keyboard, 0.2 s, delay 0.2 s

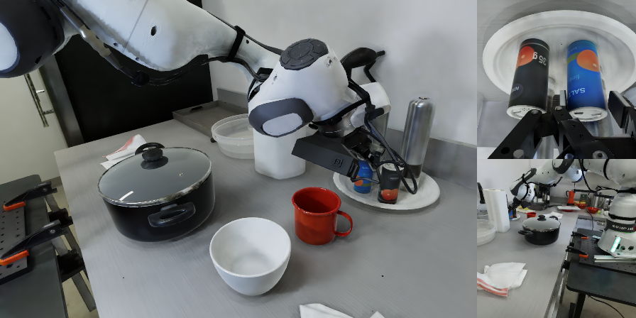R 264 315 572, 50 78 36, -58 0 81, 49. Camera 396, -4 44 90, 100 9 0

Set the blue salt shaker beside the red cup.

> x40
